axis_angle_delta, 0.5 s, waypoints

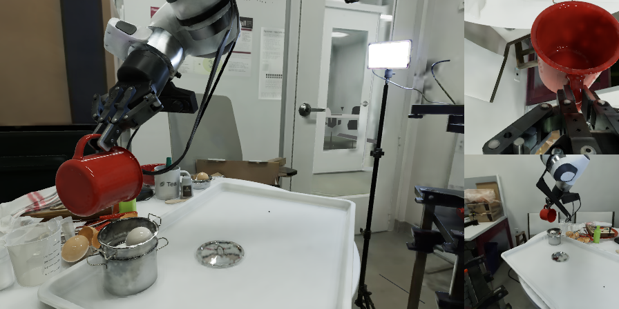R 678 187 261, 0 70 -71, -100 -1 0, 13. Camera 345 485 323, 38 -90 -20, -92 -39 1

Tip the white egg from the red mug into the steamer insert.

position: -4.3 -7.5 0.9; rotation: -0.98 0.12 -0.14 17.0; gripper: 0.0
